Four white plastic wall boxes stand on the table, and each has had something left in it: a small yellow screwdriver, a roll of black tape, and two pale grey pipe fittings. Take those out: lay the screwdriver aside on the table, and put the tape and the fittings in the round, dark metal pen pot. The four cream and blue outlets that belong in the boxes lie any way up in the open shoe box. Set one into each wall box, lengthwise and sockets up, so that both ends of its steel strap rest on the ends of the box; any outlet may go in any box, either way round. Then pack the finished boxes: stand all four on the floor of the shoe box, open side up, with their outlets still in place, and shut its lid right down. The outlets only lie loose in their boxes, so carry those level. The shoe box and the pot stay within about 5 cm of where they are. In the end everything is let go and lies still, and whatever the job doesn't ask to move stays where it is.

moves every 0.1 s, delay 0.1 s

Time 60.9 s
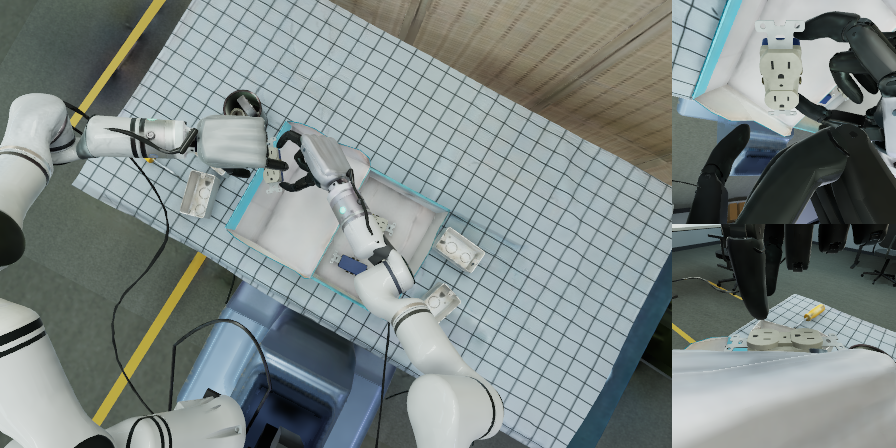C586 R472681291407535493491494599066e535613205 L466668287525588459597477510057e406593251

R499495502
R500496502
R500498501
hold
hold
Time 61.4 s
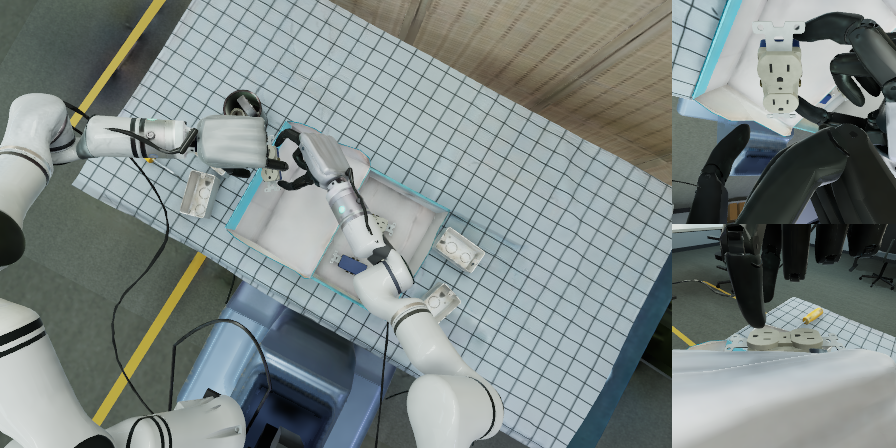C586 R472680292406534494491493599066e535613205 L466668287525588459597477510057e406593252

hold
L501508501
L501517501
L501521501
L501520502
L501515503
L500512502
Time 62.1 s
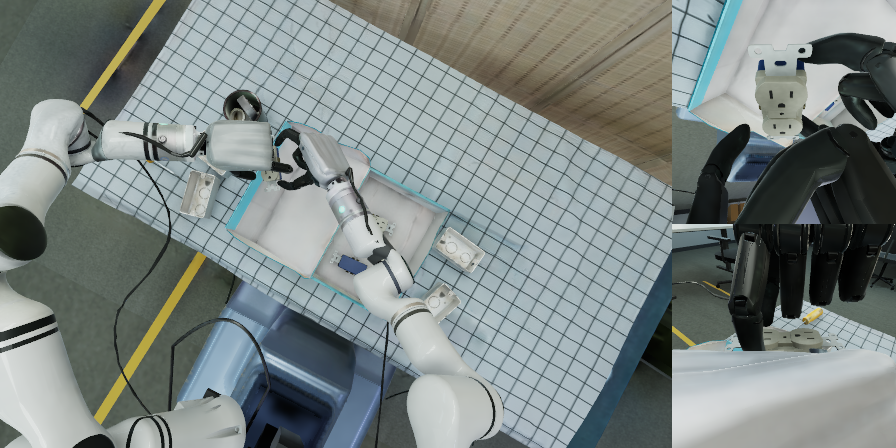C586 R472679292406534494491493599066e535613205 L467675287525588459597477509057e407599253

L500506502500499500460
L499503501500499500460
L499501501501499500473
L499501501501499500473
L499500501500500500473
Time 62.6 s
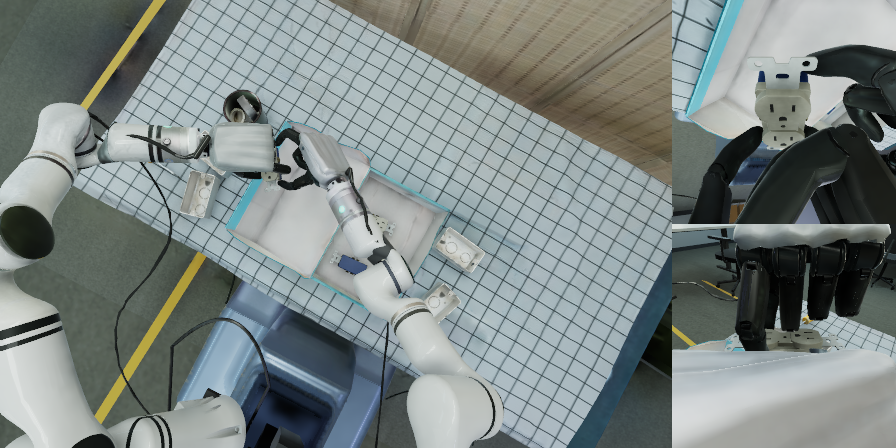C586 R472679292406534494491492599066e535613205 L467677287525588459597477509033e407601253

hold
hold
hold
hold
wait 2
R500500500500500500521
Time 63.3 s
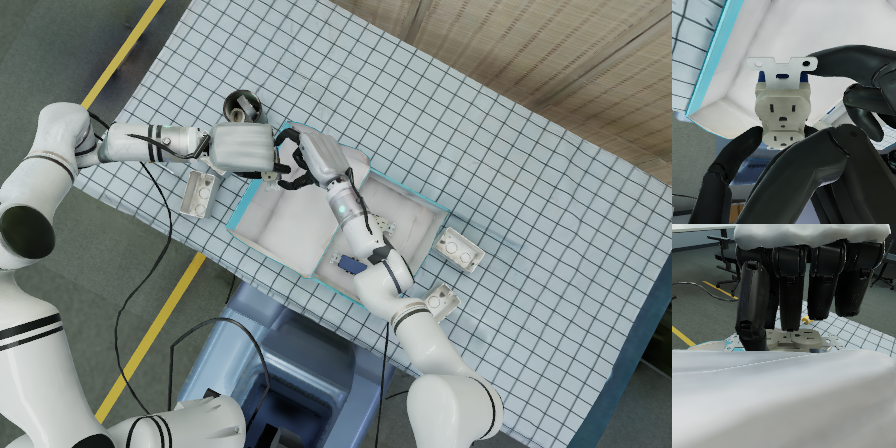C586 R472679292406534494491492599066e535613205 L467677287525588459597477509033e407602253

R500500500500500500521
R500500500500500499517
R500501500500500499506
hold
hold
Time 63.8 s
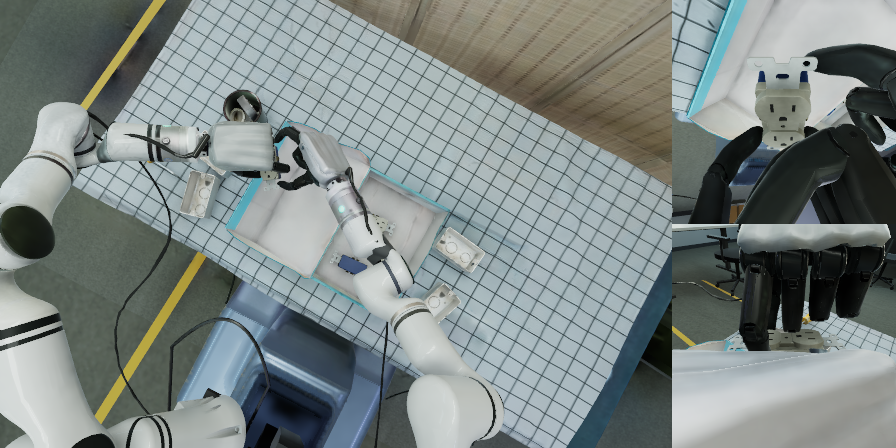C586 R472679292406534494491492599075e535613205 L467677287525588459597477510033e407602253

R499502499
R511504500 L493498499
R522506502 L486497498
R539511496499502497500 L478503504499493502490
R548514488498504494500 L476509509497488503490
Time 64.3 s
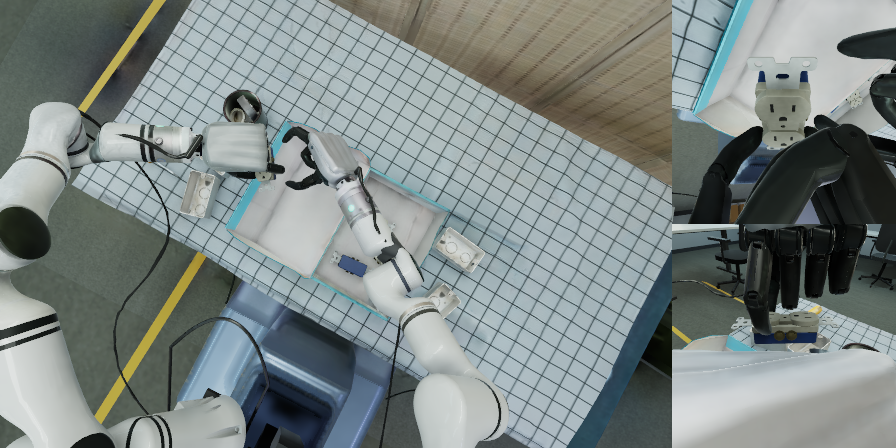C586 R477681292406535494491493599075e538612204 L464677287525588459597477511033e405601252

R555508476496508491474 L467517516495480505490
R557499467495511489474 L461523520494474506490
R555498465493514490488 L455526522493470507490
R554504467494514488500 L455526522493470507490
R541520474495513488500 L455527522493470507490
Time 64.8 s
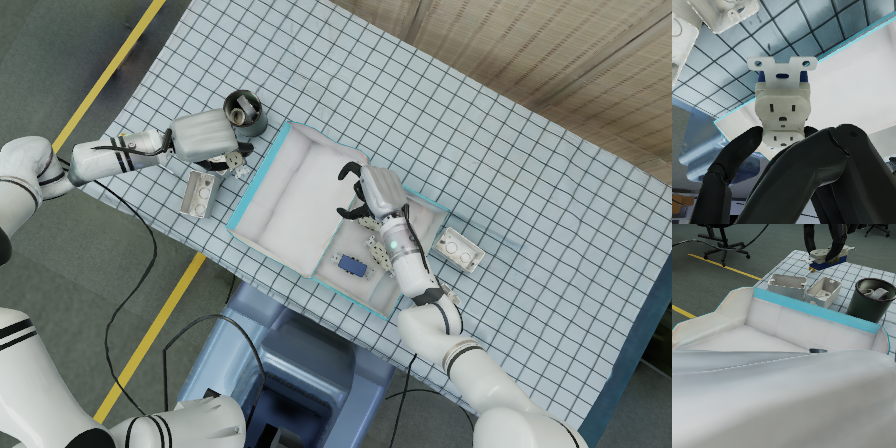C586 R504685276415553503504502600054e548598201 L446686296534587463586488550033e398598249

R532535482495512487500 L457527521493471506490
R517548487494511488500 L470533514495479504490
R510553492495510489500 L482539508497488503490
R505541495497507492500 L494535501498495501490
R504527496498505495500 L498525500
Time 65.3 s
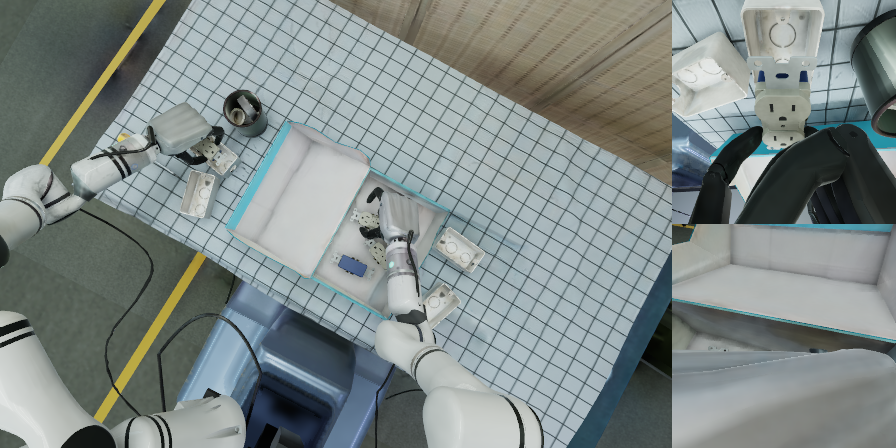C586 R515705269430570512524508597054e538601205 L430702304539587469562500578033e394602248

R502511500499502498500 L501512500
R501503500 L501504501
hold
hold
hold
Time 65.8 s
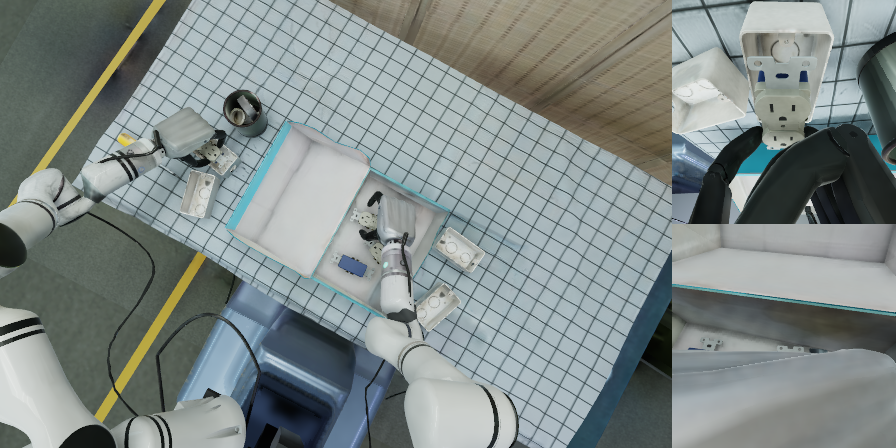C586 R516710268432572513527508596054e534606206 L430707304539587469562500579033e395608248

hold
R502509501500501499500 L502503500
R502519501 L503507499500501499490
R501525498500502500500 L502514499
R500525498 L500519499
R500518498 L499516498
R500513498 L499511498
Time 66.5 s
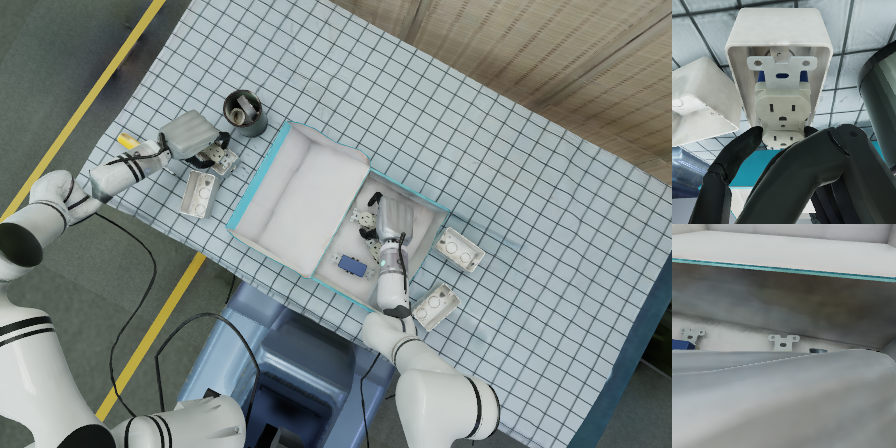C586 R517719269433573515529507596054e533614205 L431712305540586469562499578033e395613248

R500507499 L499505499
R499503498 L499502499
R500501499499499500460 L499501499500501501520
R500501499499500500460 L499501499500501501520
R501500500500500500474 L500501500500500501515
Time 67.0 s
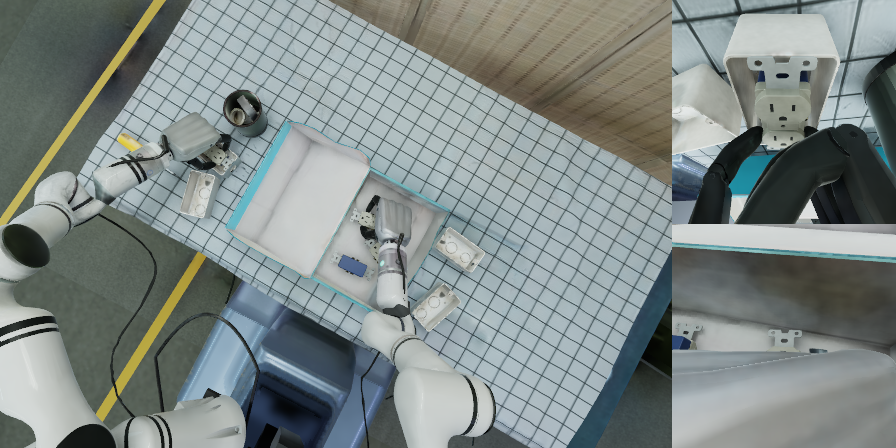C586 R516721268433573514528508596032e533617205 L430714304539587469563499578036e395615247

R500500500500500500474 L500501500500500500505
R500500500500500500474
hold
hold
hold
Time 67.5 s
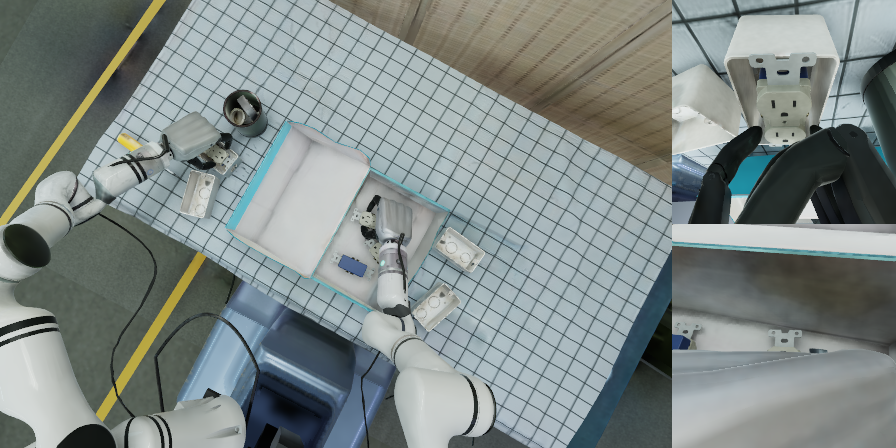C586 R517721268433573514528508596032e533616205 L431714305539587469563499578040e395615248

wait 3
R499489500 L500489499
R499479500 L500478499
R500460503 L505456501502504500500
R500447503 L509442499503508500500
R500439505 L515434496503513500540
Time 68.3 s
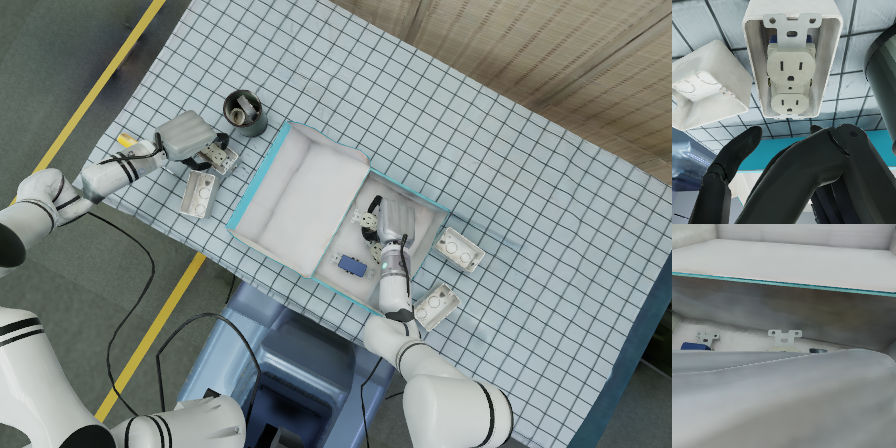C586 R517711267433573513528509595032e535606205 L431704302538587467565500576041e395605248

R499438504 L518433493503516500540
R519459496501503501490 L526441488505518501523
R538481489501506501490 L531451484505518501507
R557498482499509500490 L542468475503518500500
R561500482500509499490 L548479472503517499500
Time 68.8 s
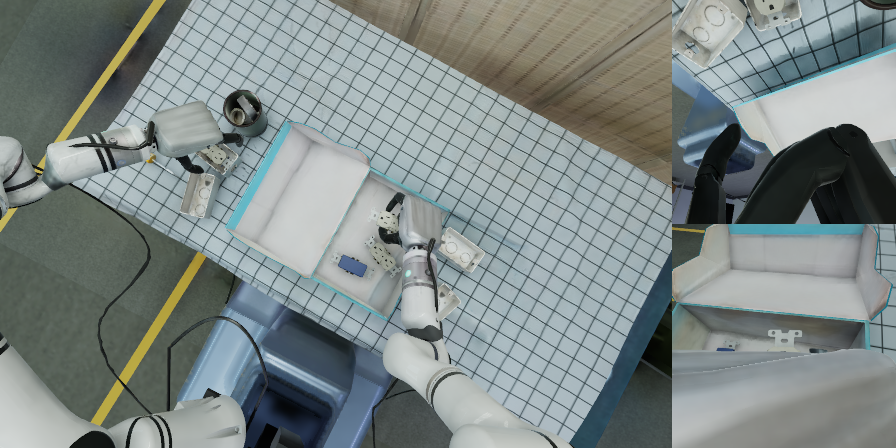C586 R527691265433572517534508594032e543587201 L443678295526589462584499554079e399583246

R564502481500510499490 L555489466503517499500
R563503481500510500490 L558493465503517500500
R562505481500509500490 L560496462502518500500
R561509481500509499490 L560496462503518500500
R541525487500506499490 L560497462503518499500
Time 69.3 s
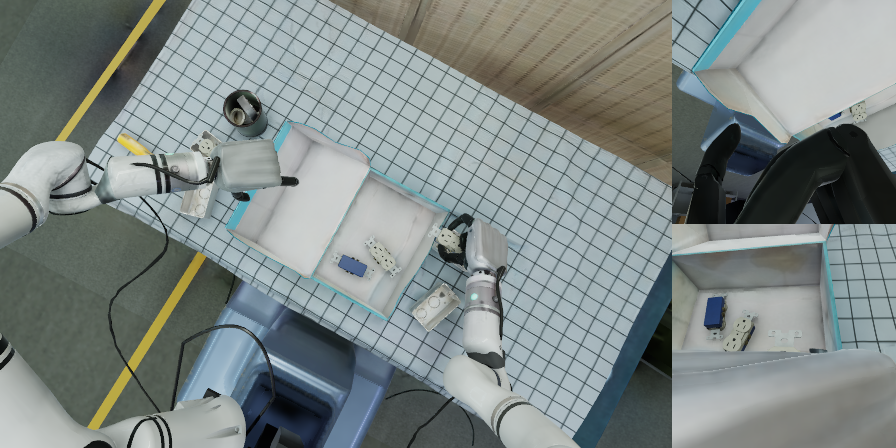C586 R558693256437573529549508587032e559589192 L469675277513591460597498526080e408576246

R522539492500503500490 L560497461502518499500
R504536495 L557501463502518500500
R501525498 L556504464503518500500
R499510502 L548517469503518500500
R499503500 L541527474502518500500
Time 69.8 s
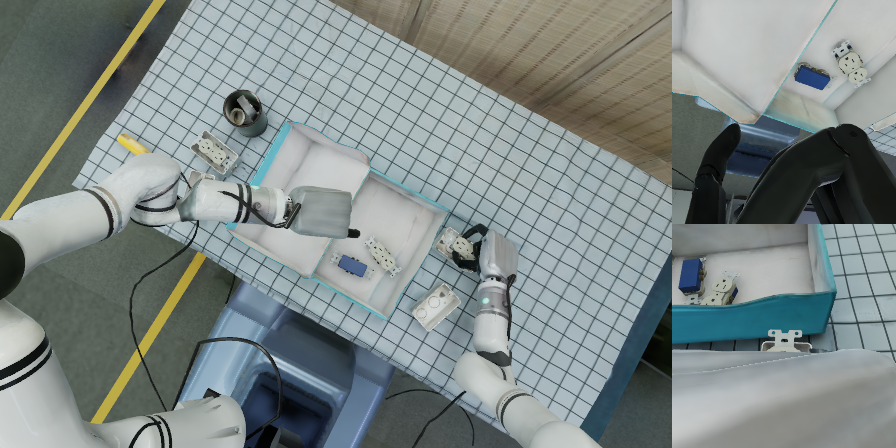C586 R567707253439573531553508585032e565601191 L496677258500592462600498495080e422579249

L530543481502518500500
L525552484502518499500
L518557487502516500500
L515555489502514500500
L511539492501510500500
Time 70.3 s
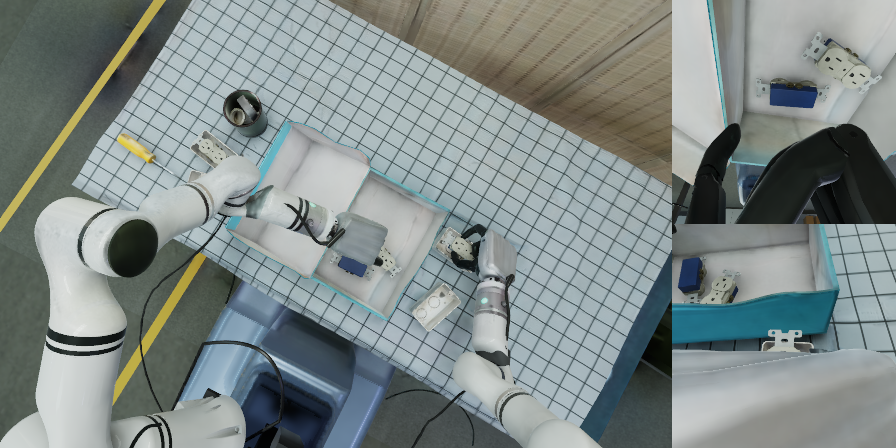C586 R567707253439573531553508585032e565602191 L509701250488594468594500466080e439600254

L508525494500507500500
L505510498500504499500
L502503500
L502499501
L502498501
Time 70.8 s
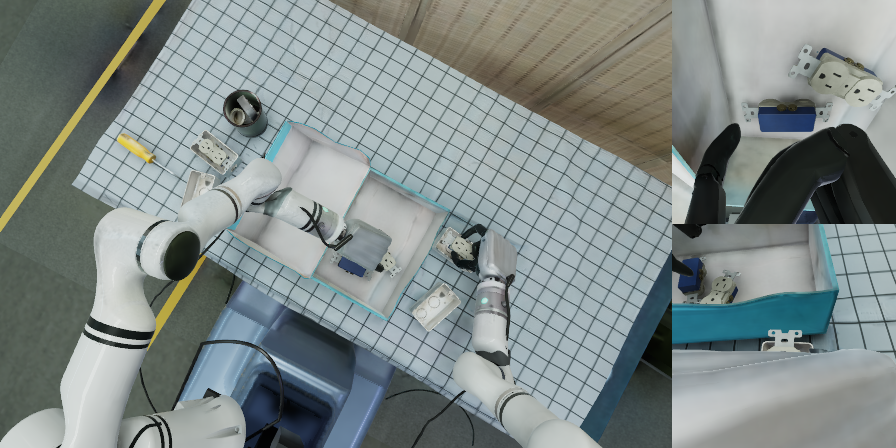C586 R567707253439573531553508585032e565602191 L511710248485594469590500457080e445613252

L501498500
L501498501
L502498501
L501499501
hold
hold
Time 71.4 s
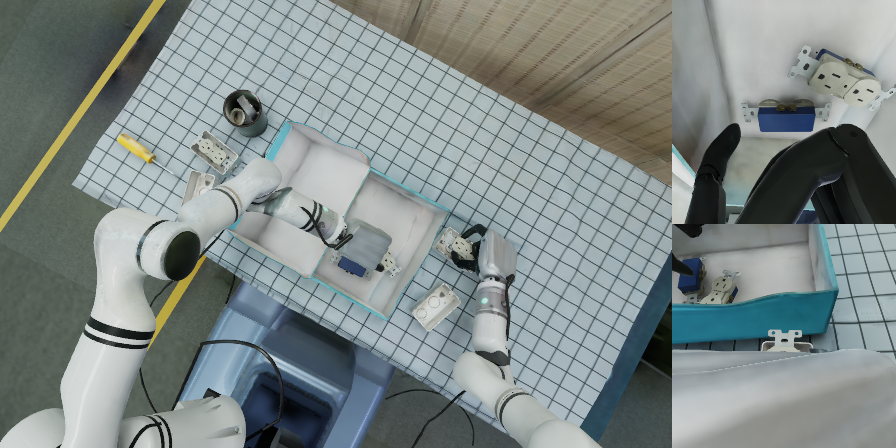C586 R567707253439573531553508585032e565602191 L511710249486594469590500457080e445613252

R499504500 L497504493
R499507500500502500490 L494508485
R498514499 L491514482
R498519499 L491516483
R499516499 L495518489
R498511499 L498518495
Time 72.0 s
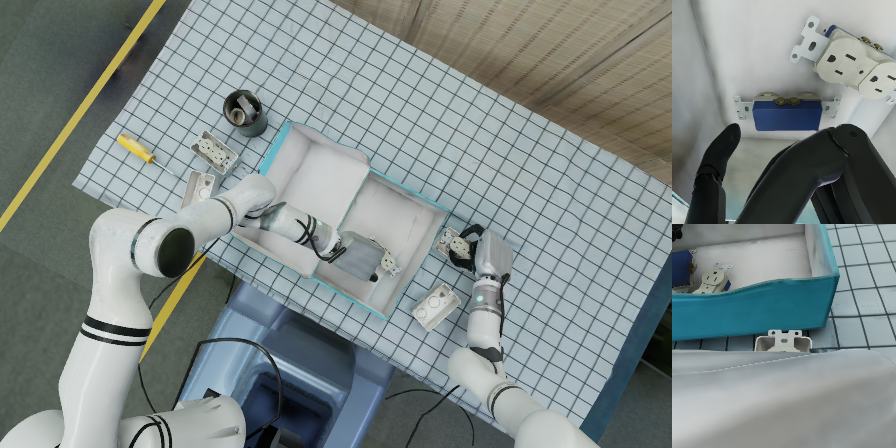C586 R567712253440573533554507584032e564607191 L508715242486594470590500457080e443614252

R498505500 L500515500
R498503498 L499512499
R499502499500499500520 L499506499500500501460
R499501499500499500520 L499503499500500501460
R499501499499500500515 L499502500500500500460
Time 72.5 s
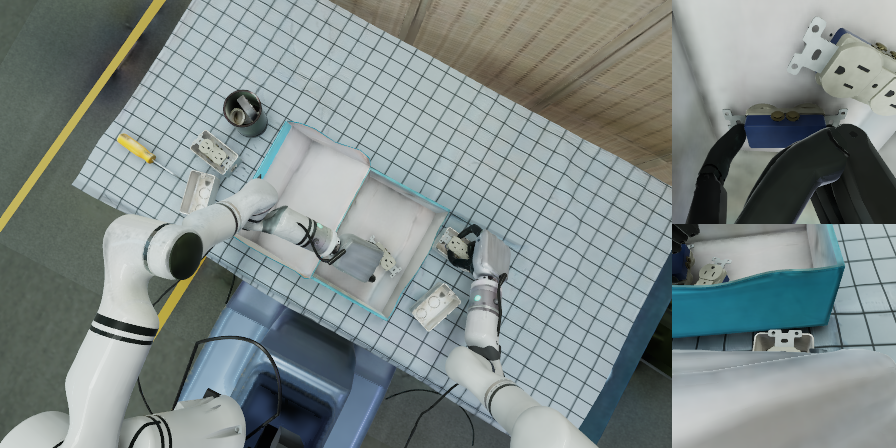C586 R567714253440573533554507584035e564609191 L509720242486594469591500458065e443620251

R499502498499500500505 L499501500500500500460
R499502498 L499501500500500501460
R499502499
R499502499
R499501498
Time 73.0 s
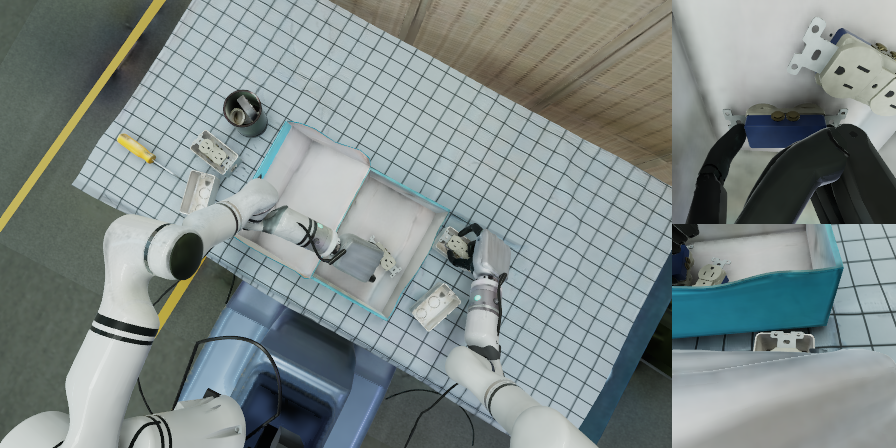C586 R567714253440573533554507584039e564609191 L509720242486594469591500458065e443620251

R499501498
R499501499
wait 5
R499490499 L499490500
R499479499 L499480500
R493464500504498506500 L502460501
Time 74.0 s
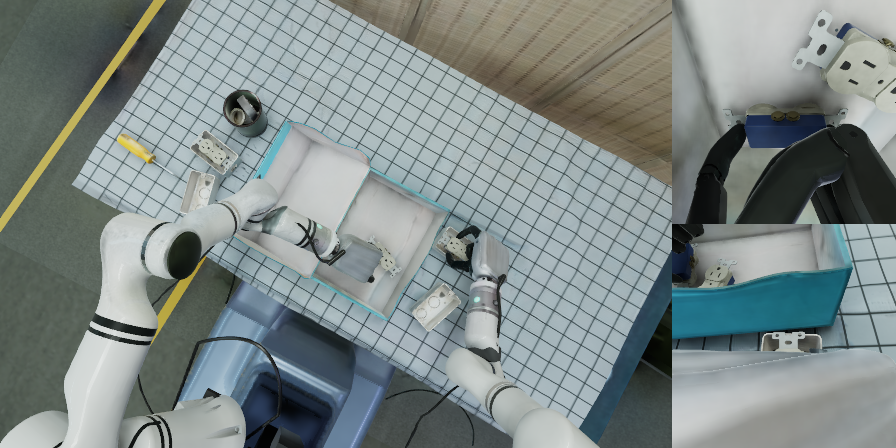C586 R566712252439573531553509584039e565606190 L507719241484594469590501457065e443616252

R484456499508496513500 L504446501
R473458493510493520514 L506437501
R467461490512491524514 L505436501500499497490
R464464487513490525509 L503443499499498488490
R464464487513490525505 L500451497498496480490
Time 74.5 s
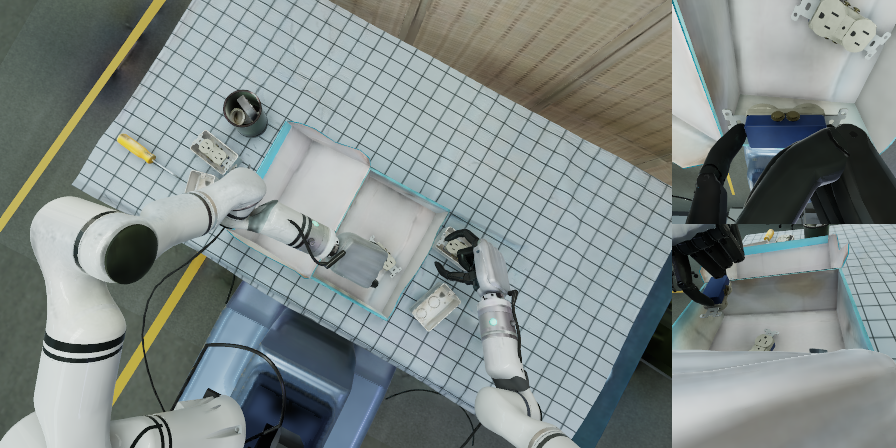C586 R552693248416543532541513590049e576598176 L508694241487594469591498458066e438595253

R463464487513490524500 L494459494495493475490
R464464487513490524500 L494460494493492472490
R462465487514489525500 L493462493492492471490
R462465487514489525500 L494462494493492470490
R460464487514490525500 L494462493493492470490
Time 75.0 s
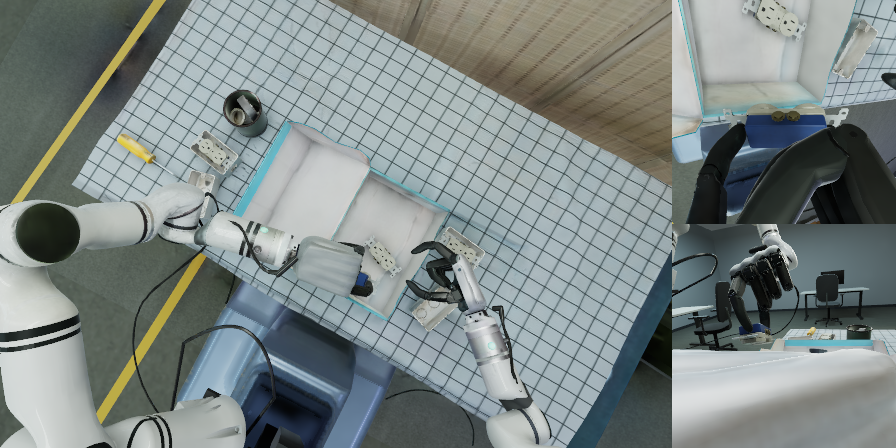C586 R533676241402492520520508598050e582609164 L505674238533588465584456468066e416601254

R460463487514490526500 L494462494494493470490
R464465487513491525500 L494462495494493469490
R467468488512492522500 L494462495494492469490
R477476492509495516500 L494466496495493472490
R486483495506497511500 L494468497495494475490
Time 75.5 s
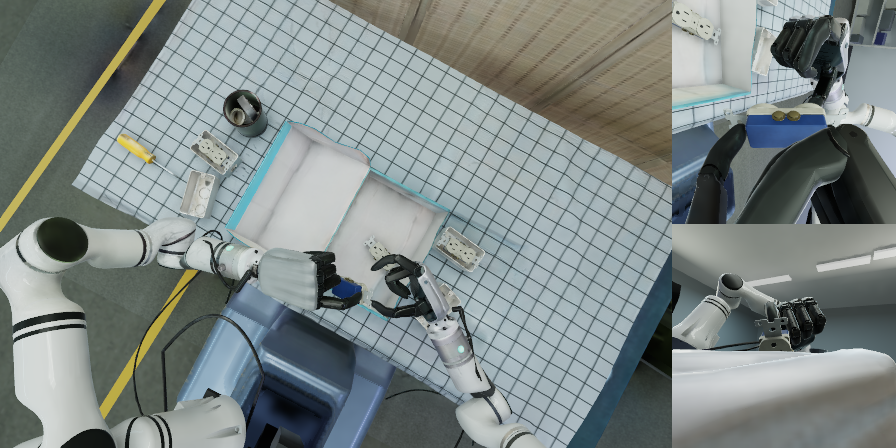C586 R514660234414450500504493600050e579625164 L501657234575556464553417482066e405622250

R496491499503499505500 L496477499497495482490
R500495500 L497484500498496487490
R502496501 L498490502499498493490
R502496501 L499494502500499497490
R502497501 L499496503
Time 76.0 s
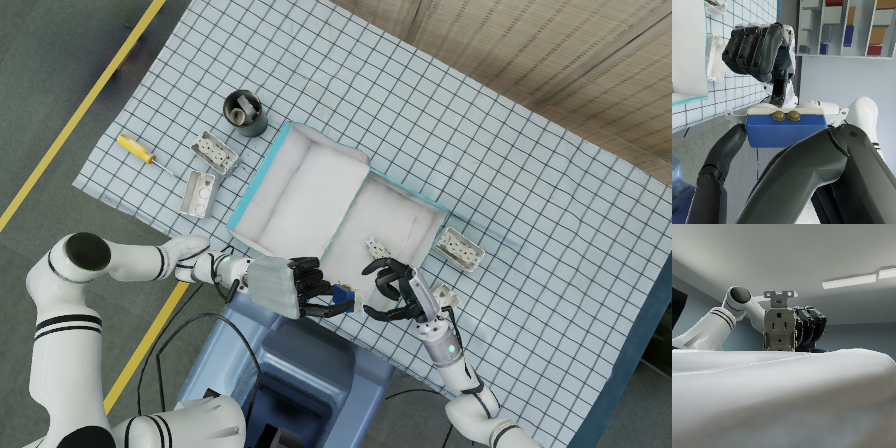C586 R511658233417444496502490599050e577628165 L500649233587536467534407488066e405634246

R502497501 L499496503
R501497501 L499496503
R501498501 L499496503
L500498502
L500499502
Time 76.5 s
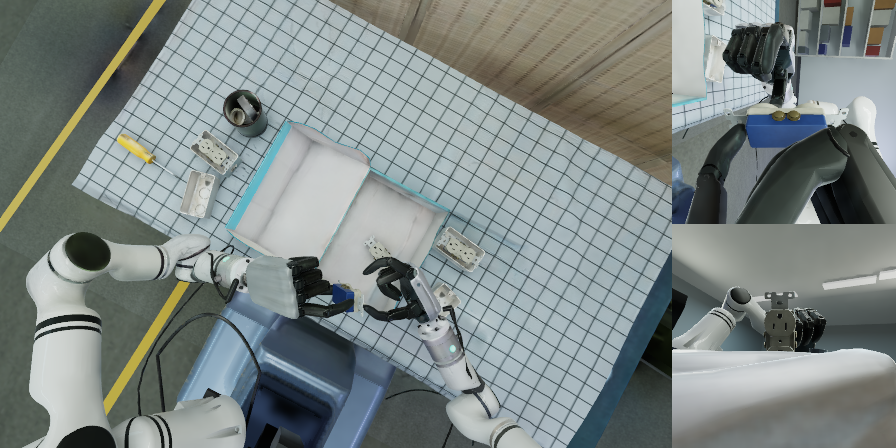C586 R511657234417444496503489599050e577628165 L500648233587536467533407487066e405634246

hold
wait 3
R492497499
R484494499
R482494499
R484495499500499501500
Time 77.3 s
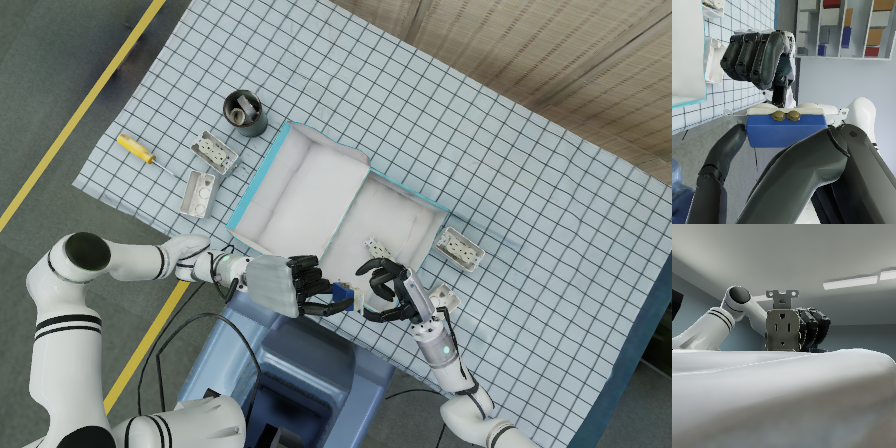C586 R507655233417444496503489599050e577628165 L500648234588535467533406487066e405634246

R487496499
R488497499
R494498500500500500460
R497500500500500500460
R499501500500500500471
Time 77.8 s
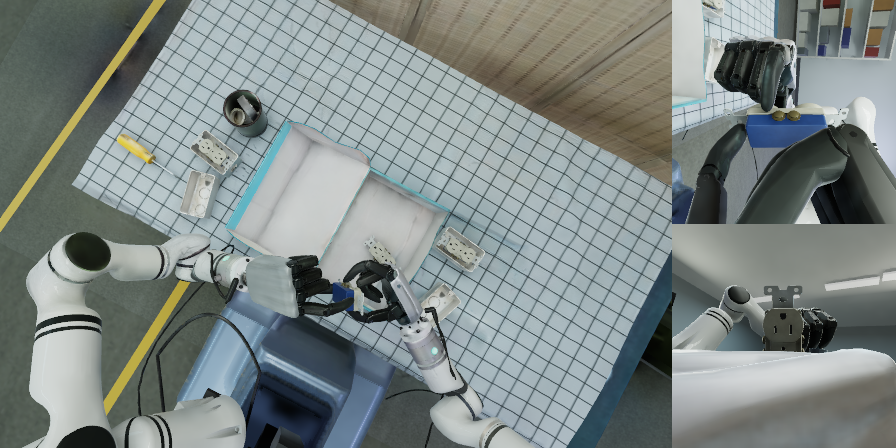C586 R503653233418444495502488599033e577628166 L500648234588535467533406487066e405634246

R499501500500500500473
R499500500500500500473
R499500500500500500473
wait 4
L500500499499500500524
L500500499499500500524
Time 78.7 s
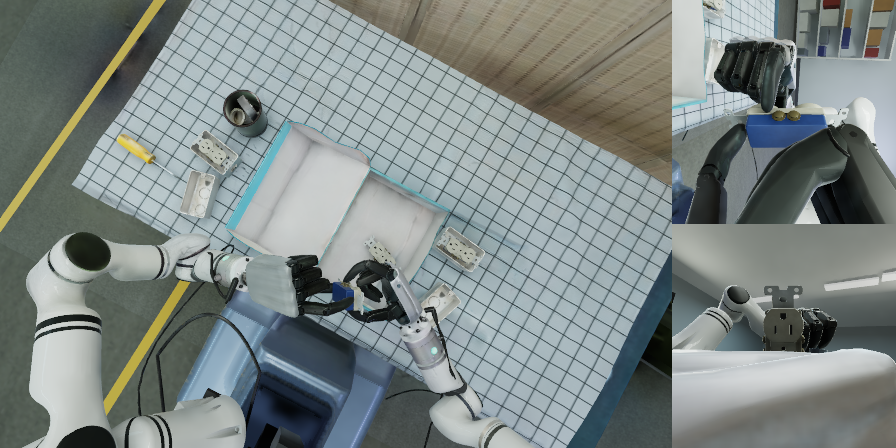C586 R503653233418444495502488599032e577629166 L500648234588535468533406487066e405634246

L500500499500500500518
L500501500500500500505
hold
hold
hold
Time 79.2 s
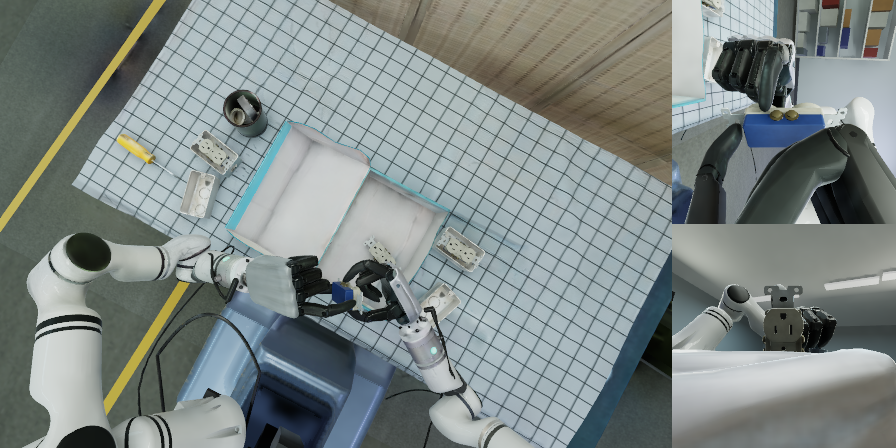C586 R502654233417444495502488599032e577628166 L500648234588535467533406488077e405633245

R508502499 L489496500
R515505500 L479492500
R519511499502499493490 L477497500497499505500
R518513497504498487490 L480504501494498509500
R522516495506496480490 L496520503488497516474
R526519494508494474490 L512533505482496522474
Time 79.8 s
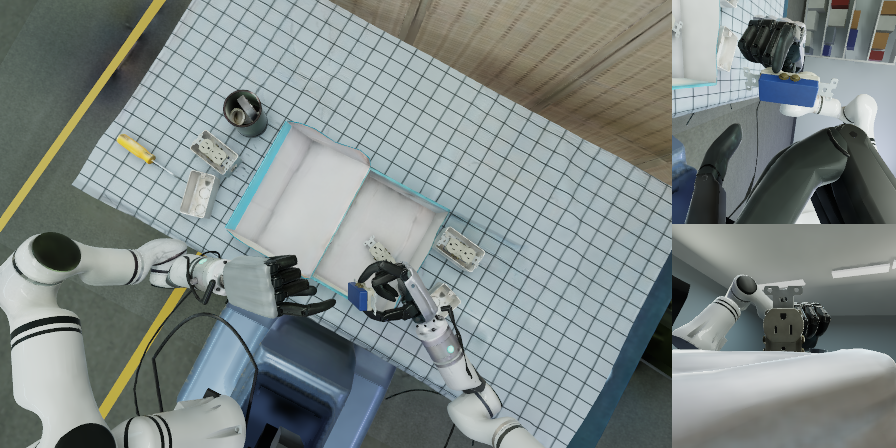C586 R510658232412454491498485599032e578625166 L492648234585540466541409495073e398627245

R530522494509494471490 L519538503480496525490
R529522493509494471490 L519537502481497525500
R529522492509494471490 L519536502481497524500
R530522493509494471490 L519536502481497524500
R530522493509494472490 L520535501481497524500
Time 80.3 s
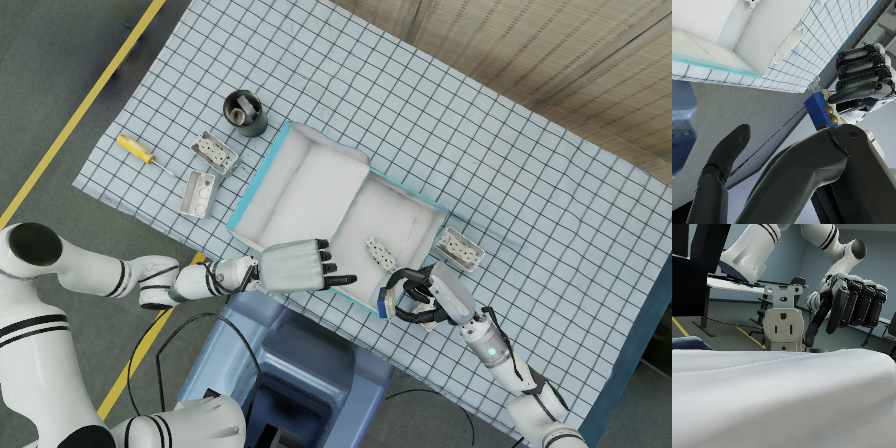C586 R524669229403506478477475594032e581613166 L501668237567559455574439528056e400618249

R530522493508494471490 L520534501481497524500
R529522493508494471490 L522536503485496523500
R530522493508494471490 L523539506488496522500
R530523493508494472490 L526543510492494521500
R530522493508494472490 L528546516498493520500
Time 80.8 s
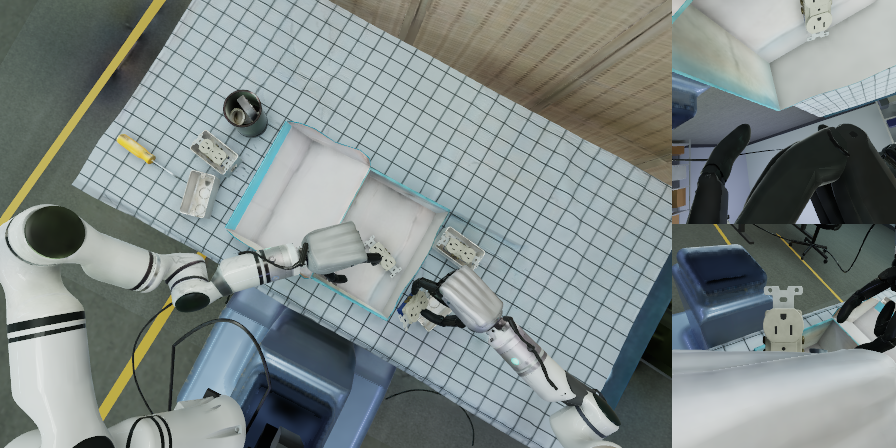C586 R540681226423558473454478586032e582602165 L511688242545569443586485549056e415610254

R529522493508494472490 L528544515501493518500
R530522492508495472490 L527544516504493517500
R530522493508495472490 L520532511503496512500
R530522493508495472490 L514520505502498507500
R522529494505497481490 L506510503501499504500
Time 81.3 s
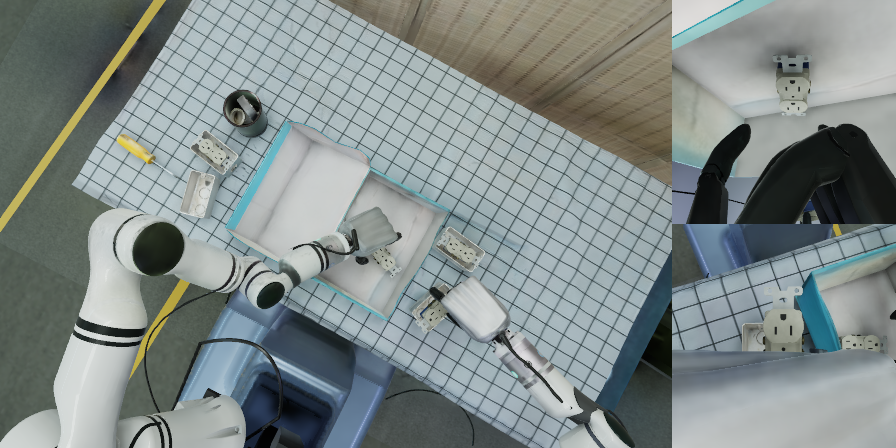C586 R554692222467592480435493576032e583596162 L522708250531580449580507559056e442611253

R514537496502500489490 L502504499
R506533498501501495490
R501523499
R502511501
R501504500
